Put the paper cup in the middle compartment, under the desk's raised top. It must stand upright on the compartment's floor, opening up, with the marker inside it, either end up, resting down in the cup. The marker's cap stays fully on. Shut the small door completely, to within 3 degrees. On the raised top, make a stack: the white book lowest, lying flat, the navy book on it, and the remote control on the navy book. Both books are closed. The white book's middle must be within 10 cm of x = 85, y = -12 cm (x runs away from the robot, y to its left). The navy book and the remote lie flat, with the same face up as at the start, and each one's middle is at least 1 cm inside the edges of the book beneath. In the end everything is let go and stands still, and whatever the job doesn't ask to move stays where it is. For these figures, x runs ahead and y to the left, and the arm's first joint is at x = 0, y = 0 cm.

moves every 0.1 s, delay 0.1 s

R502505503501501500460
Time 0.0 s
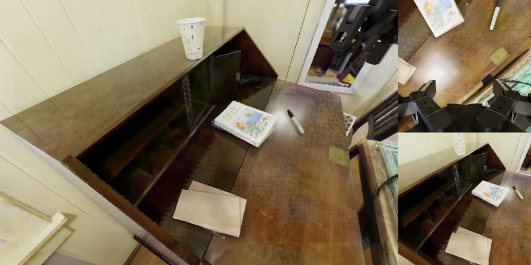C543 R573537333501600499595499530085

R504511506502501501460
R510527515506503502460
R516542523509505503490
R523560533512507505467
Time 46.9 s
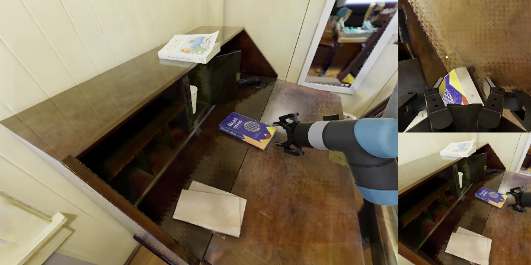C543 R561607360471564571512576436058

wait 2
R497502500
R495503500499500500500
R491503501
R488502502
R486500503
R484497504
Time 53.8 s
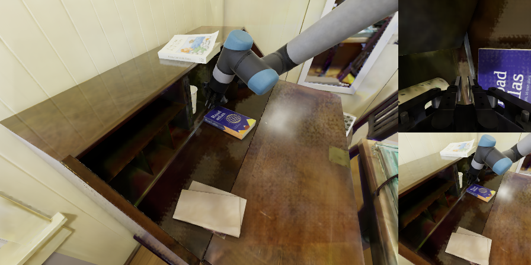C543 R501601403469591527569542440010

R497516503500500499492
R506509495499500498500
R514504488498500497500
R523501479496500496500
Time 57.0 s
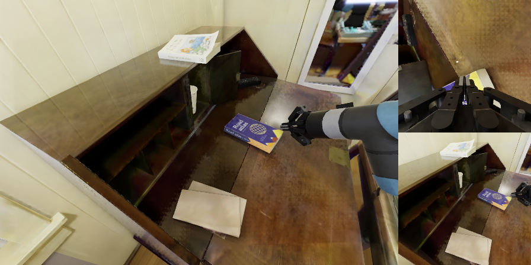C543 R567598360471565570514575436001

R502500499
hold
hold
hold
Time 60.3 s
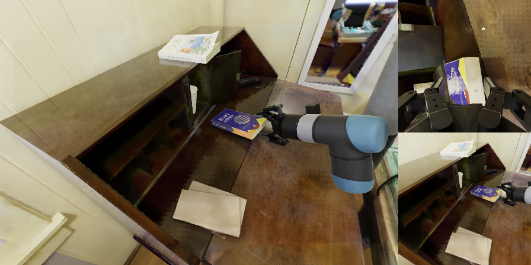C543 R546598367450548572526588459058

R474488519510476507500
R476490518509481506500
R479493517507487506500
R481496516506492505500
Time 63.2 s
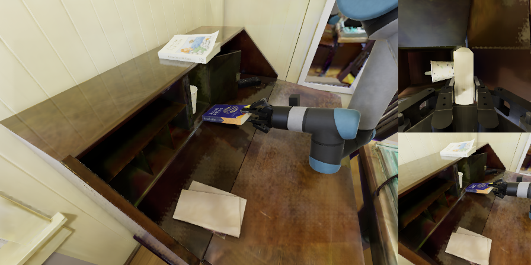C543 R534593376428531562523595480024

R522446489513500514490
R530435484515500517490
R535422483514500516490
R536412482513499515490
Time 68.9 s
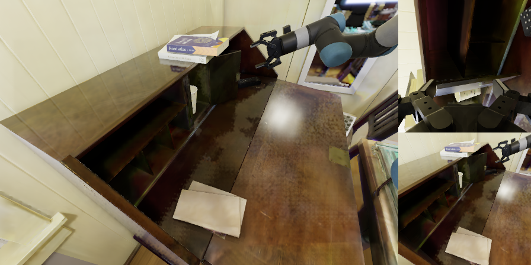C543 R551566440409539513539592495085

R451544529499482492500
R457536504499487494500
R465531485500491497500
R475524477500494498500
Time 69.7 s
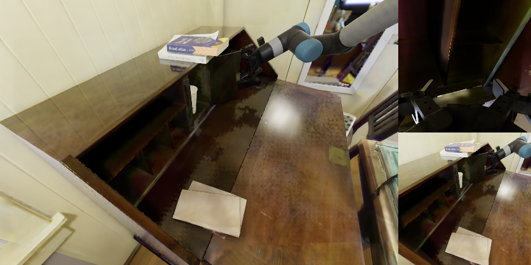C543 R536580443412547496547588502085

R498504495
R498503497
R499502498
hold
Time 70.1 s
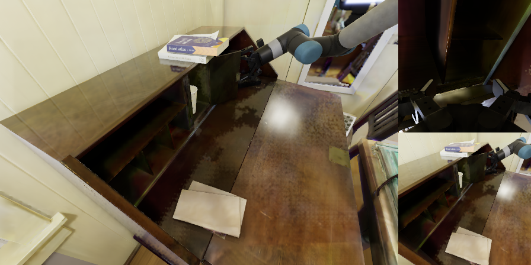C543 R535581441412547495547588502085

hold
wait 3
R503500495
R506501489
R511502481
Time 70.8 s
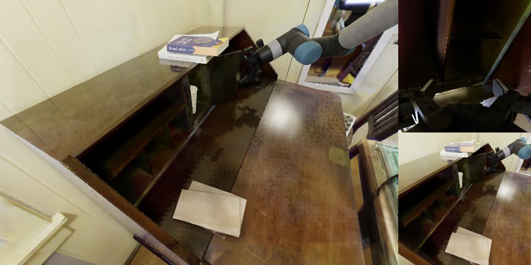C543 R535582441412547495547588502085

R515501474
R518500464501503499500
R519499455501504499500
R516499445501507498500
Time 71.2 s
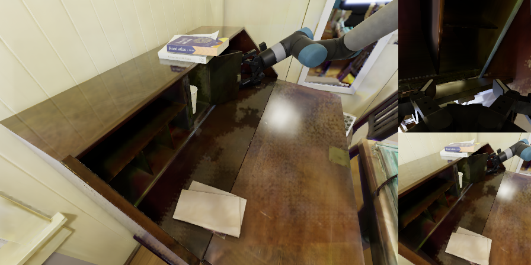C543 R538584433412547496547588501085

R513499438501509498500
R506499433501510498500
R499499431501511497500
R490499431500512497500
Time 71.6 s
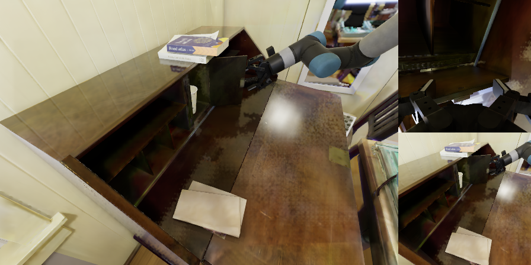C543 R541585420413549501549587499085

R482499431500512497500
R472499435500512497500
R465499438501512497500
R456499444501512498500
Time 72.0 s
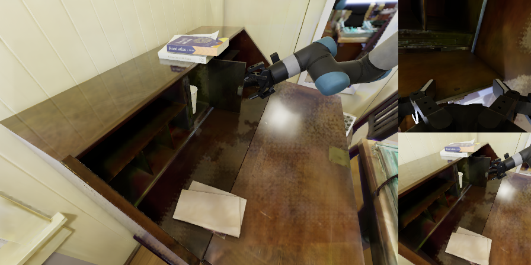C543 R537586404415552509551586493085

R450499448501512498500
R443500456500513498500
R438502463499513498500
R434504472499513498500
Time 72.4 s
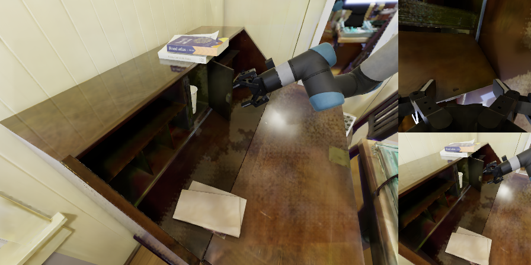C543 R526586391417554518552584489085

R431505481499513498500
R432504491499512498500
R434504498499511498500
R445504503499509498500
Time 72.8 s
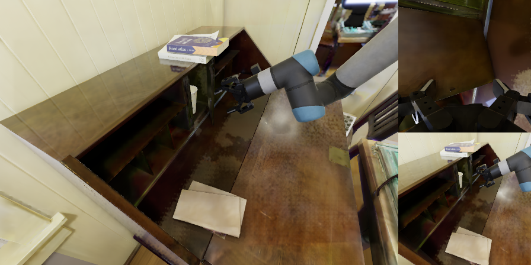C543 R510587386421555526553583483085

R455503506499508498500
R464503508499506499500
R470503510499505499500
R475503510499504499500
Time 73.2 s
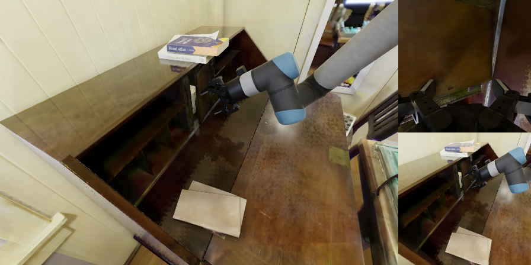C543 R499587387424557531553582479085

R478503509499504499500
R484503507
R489503505
R494502503
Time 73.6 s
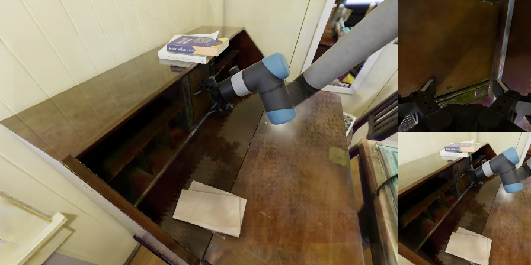C543 R493588389425557533552582477085

R496502502
R498502501
hold
hold
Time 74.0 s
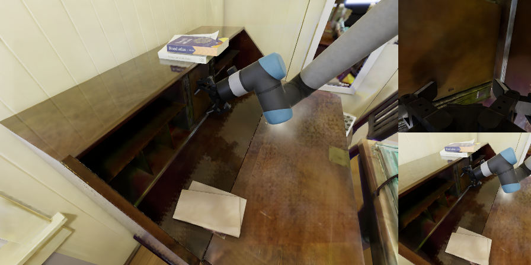C543 R492588389425558534552582476085

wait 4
R507499497
R512498494
R527494487501499500500
R541489481
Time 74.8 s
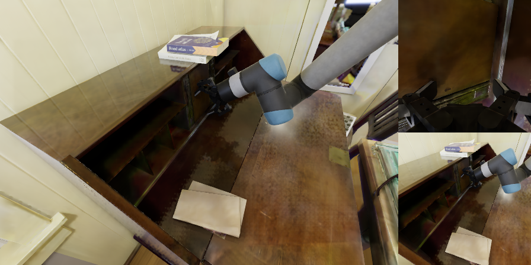C543 R493589389426558533553581476085

R552485490506492496500
R559483501511486493500
R563483522517476487500
R564483539522468483500
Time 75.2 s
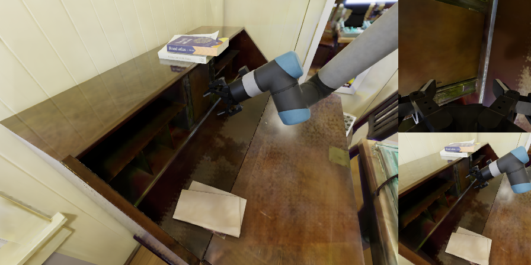C543 R504588386426560531557580481085

R566484552525462479500
R566484560527458477500
R567484565528456477500
R567484568529455477500
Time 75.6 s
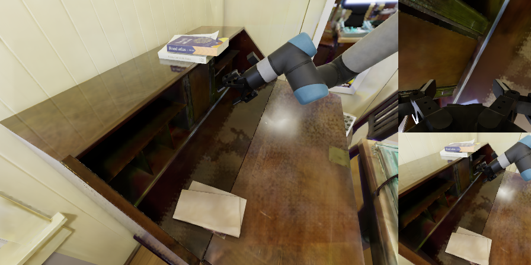C543 R520586397429567521570570514085

R566485572529454478500
R565486575529453479500
R563489579528452480500
R562491582526451481500
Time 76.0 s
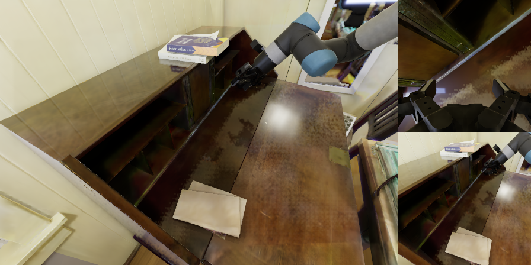C543 R535585414436576512568549555085

R559496585524450483500
R558501587522450484500
R555505591520449485500
R554508593519448486500
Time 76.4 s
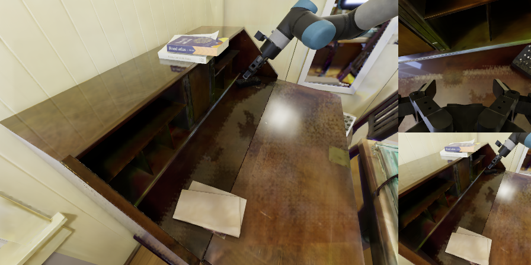C543 R548584434445583504544525586085

R550510591517450487500
R548511588515451488500
R541511577513458490500
R536510568511463491500
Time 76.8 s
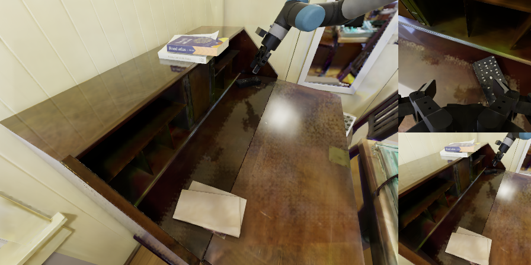C543 R560586456455589495506508599085

R528507551508472493500
R521505539506479495500
R514503525504487497500
R508502515502492498500
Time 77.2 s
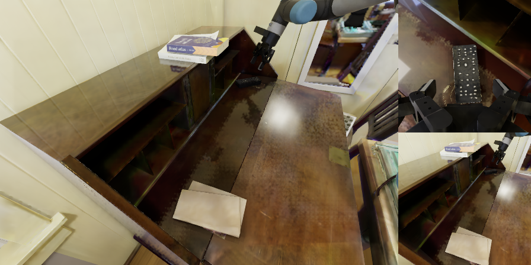C543 R567588469462592491481501598085

R505501508501496499500
R503501505
R502500503
R502500502
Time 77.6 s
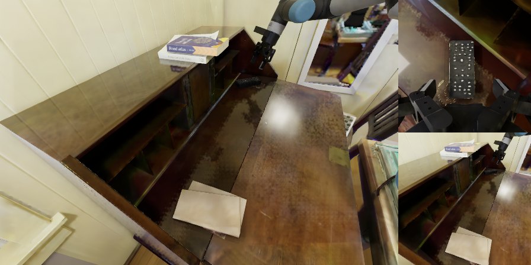C543 R568589472463592490476500597085

R501500502
hold
hold
hold
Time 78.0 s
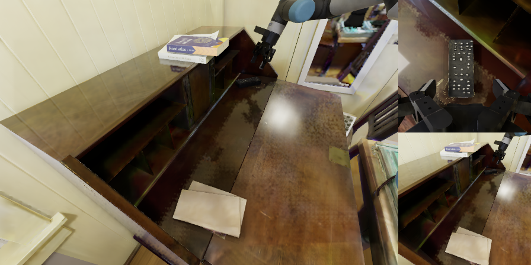C543 R568589472463592490476500597085

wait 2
R498505498
R496510497
R491523493
R486535489
R483541488
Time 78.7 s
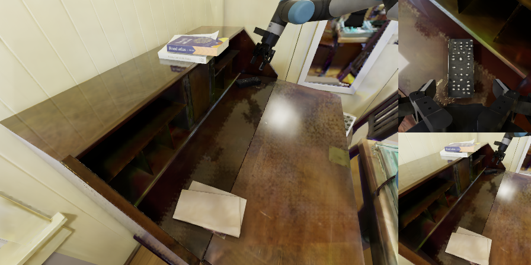C543 R568591472463593491476500597085

R481544489
R482542490
R482540492
R485533494
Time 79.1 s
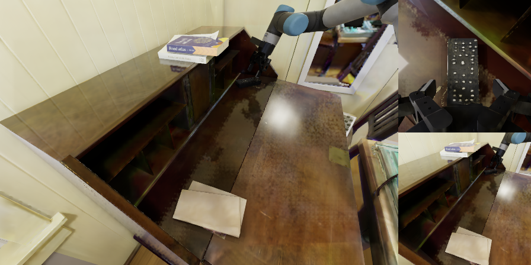C543 R564602470463593491476500597085

R487528495
R491519496
R493513496
R495507497
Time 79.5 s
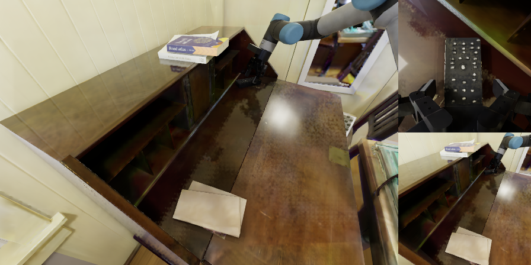C543 R562607469463593491476500597085

R496504497
R497503497
R497502497
R498502498
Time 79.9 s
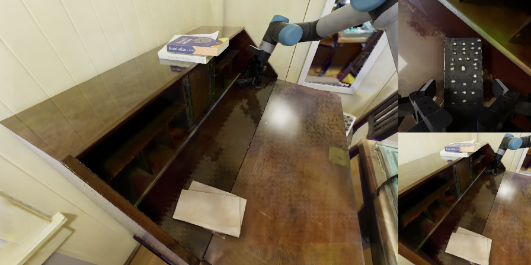C543 R561608469463593491476500597085

R498501498
hold
hold
hold
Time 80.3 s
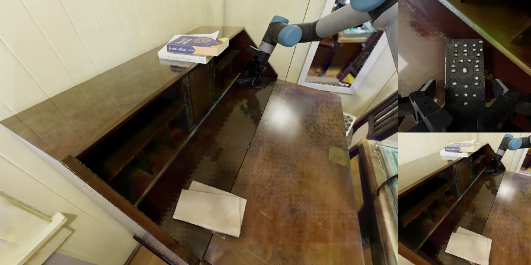C543 R561609468463592490476500597085

hold
hold
R501499501501500500460
R501499501501500500460
R501499501501500500460
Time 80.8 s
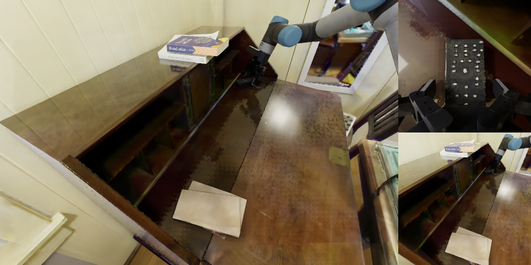C543 R561609468463592491476500597085

hold
R501498501500500500460
R501498501500500500460
R501498500500500500460
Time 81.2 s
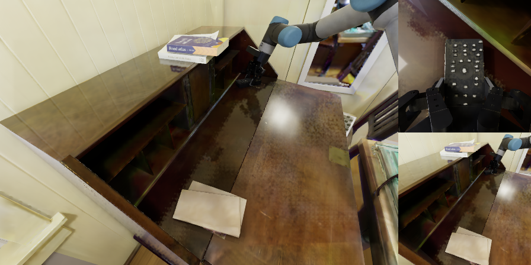C543 R561609468463592491476500597055

R501498500500500500460
R501491500500500500460
R502485499
R503464495
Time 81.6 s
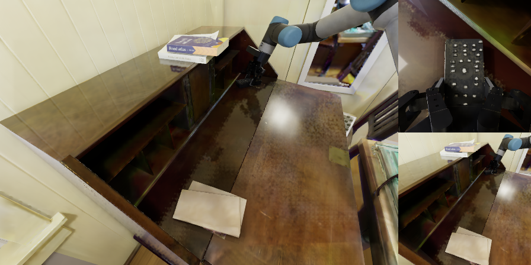C543 R561609468463592491476500597055

R503445493501501499490
R499422488501505499490
R494405484501508499490
R490394480501512499490
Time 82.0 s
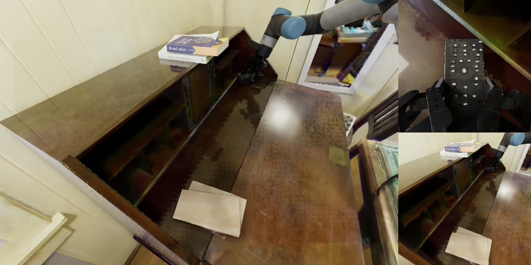C543 R561599466464593491477501597055

R486388477501513499490
R484385475501515499490
R482384475501515499490
R482382475501515499490
